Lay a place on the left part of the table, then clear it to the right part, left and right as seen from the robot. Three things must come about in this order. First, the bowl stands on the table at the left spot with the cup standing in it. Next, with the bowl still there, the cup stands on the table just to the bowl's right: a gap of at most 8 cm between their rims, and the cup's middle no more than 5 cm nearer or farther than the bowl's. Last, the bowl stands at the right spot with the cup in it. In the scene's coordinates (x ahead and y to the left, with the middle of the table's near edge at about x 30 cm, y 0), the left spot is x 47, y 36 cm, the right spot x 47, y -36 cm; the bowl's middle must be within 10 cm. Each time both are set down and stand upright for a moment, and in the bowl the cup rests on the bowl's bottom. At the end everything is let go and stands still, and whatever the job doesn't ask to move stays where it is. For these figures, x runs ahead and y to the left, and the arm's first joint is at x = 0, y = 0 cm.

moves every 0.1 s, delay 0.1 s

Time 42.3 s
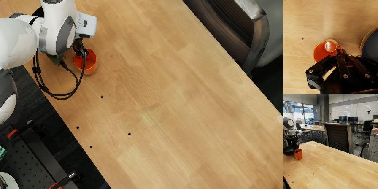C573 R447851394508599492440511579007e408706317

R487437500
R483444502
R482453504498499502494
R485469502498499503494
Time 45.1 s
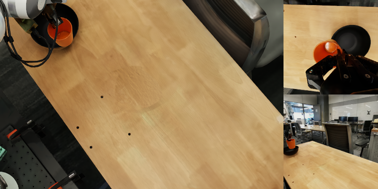C573 R424829414506599492438510578007e401704318

R484544544499503498494
R494555531499502498494
R502556521499502497494
R506553517500502497494
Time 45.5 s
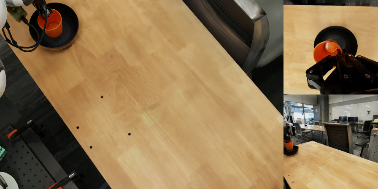C573 R418841422504599490438511578007e403711327

R508542515501502497494
R507532514502501497494
R506520513502501496494
R506512513502501496494
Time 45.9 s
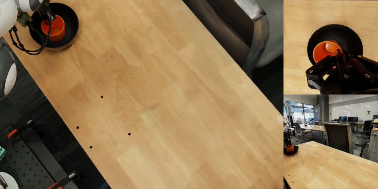C573 R418851422503599489438511578007e405716332

R505508512502501496526
R505506512502501496526
R505507510502501496525
R505508509502501496516
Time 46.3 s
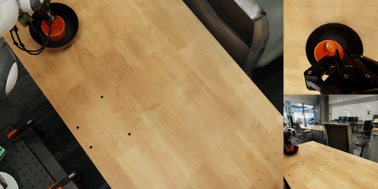C573 R419851423504599489439511578025e405717333

R504508508501501497507
R502507506
R501504504
R501502502
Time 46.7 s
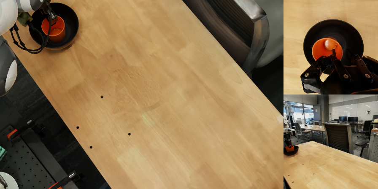C573 R419853425507599490440512579032e405718335

hold
R501498499
R500498499
R500498498
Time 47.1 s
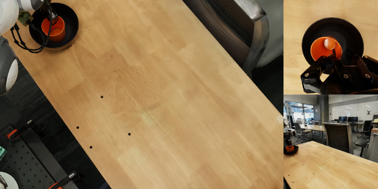C573 R420853426507599490440512579032e405718335

R499491499500500500495
R498485499500500500495
R497470501
R495456501
R487455506497500499500
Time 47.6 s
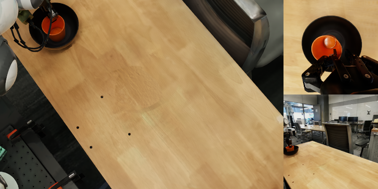C573 R420849428508599492440511579027e404717334

R479458510495500499500
R470473517494500499500
R464487523493501499500
R468498522493501499500
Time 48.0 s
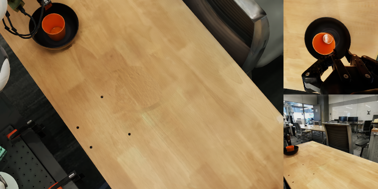C573 R415838433511599490440515578027e401716334

R476505520493501499500
R488507513495501499500
R497506507496501499500
R502503502497501500500
